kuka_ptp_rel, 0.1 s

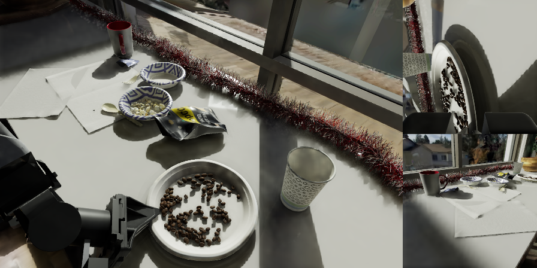R joints -82 90 32 16 -43 56, 184 -288 20, 75 -44 -50, -45 22 -87, 5. Camera 58 -543 476, 51 53 -67, 74 -67 3

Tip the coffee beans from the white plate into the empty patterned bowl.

PTP_REL {A1 -0.09, A2 0.03, A3 0.07, A4 -0.11, A5 -0.09, A6 -0.11}
GRIP(0.0)
